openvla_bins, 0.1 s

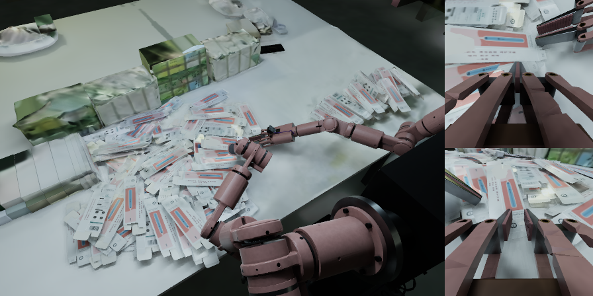R 128 -30 1251, -84 18 50, 21 -75 63, 20. L 69 20 1195, 3 8 100, 100 6 -4, 0. Camera 962, 0 -64 -77

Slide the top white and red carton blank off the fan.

133 128 128 128 128 128 62 128 128 128 128 128 128 0
